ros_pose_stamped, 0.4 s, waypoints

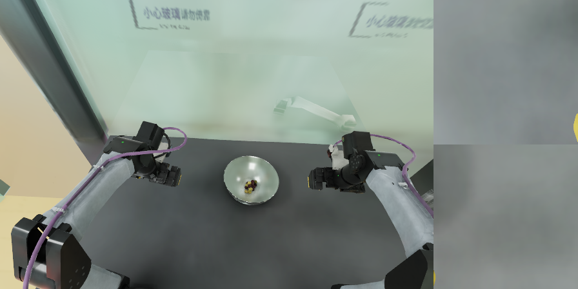R 329 -323 186, 34 -1 -94, -3 -100 0, 92. L 329 233 186, 34 -6 -94, -18 -98 0, 92. Camera -74 36 826, 65 2 -76, 5 -100 2
right_pose: {position: {x: 0.3285, y: -0.3233, z: 0.1861}, orientation: {x: 0.985, y: -0.014, z: 0.173, w: 0.005}}
right_gripper: {position: 0.0922}
left_pose: {position: {x: 0.3288, y: 0.2334, z: 0.1861}, orientation: {x: 0.981, y: -0.091, z: 0.173, w: 0.015}}
left_gripper: {position: 0.0919}

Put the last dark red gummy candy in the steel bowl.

finished: true
